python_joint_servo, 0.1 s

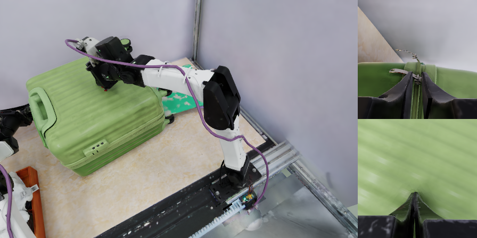R joints 32 112 105 -17 0 -2, 494 2 270, 76 49 -42, 55 -84 0, 0. L joints 9 148 107 35 37 -88, 670 284 123, 88 -47 -10, 11 -2 99, 12. Camera -114 3 753, 52 -29 -80, -49 -87 0
right.servo_j([0.563, 1.946, 1.827, -0.290, -0.003, -0.029])
right.gripper.move(0.000)
left.servo_j([0.164, 2.588, 1.864, 0.615, 0.652, -1.532])
left.gripper.move(0.012)

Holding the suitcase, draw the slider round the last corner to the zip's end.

right.servo_j([0.563, 1.959, 1.820, -0.320, -0.011, -0.030])
left.servo_j([0.176, 2.671, 2.009, 0.572, 0.734, -1.517])
left.gripper.move(0.004)
